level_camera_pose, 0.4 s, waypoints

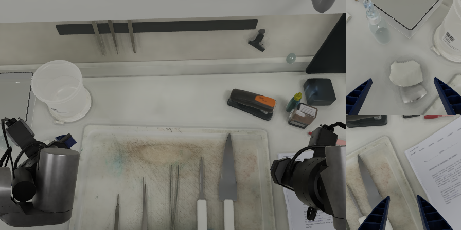R 251 745 185, 1 94 33, 91 13 -40, 43. L -323 798 254, -44 77 46, 73 1 68, 101. Camera 881, 0 91 41, 100 0 0
R563686296501594533591513460043 L419699314456577546573501568101

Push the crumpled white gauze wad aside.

R563686296501594533591513460044 L423691311456577547573500568102
